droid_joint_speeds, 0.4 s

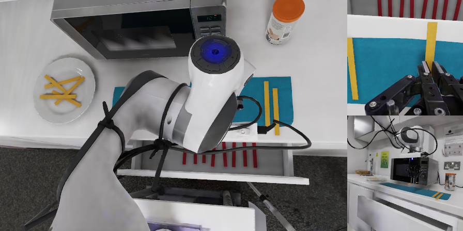R joints -19 -7 -3 -135 0 126 -26, 440 -182 66, -3 1 -100, -6 100 1, 11. Camera 293 -198 714, 20 21 -96, 5 -98 -20

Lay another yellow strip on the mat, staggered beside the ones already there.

[-0.23, 0.38, -0.24, 0.38, 0.07, 0.00, -0.39, 1.00]
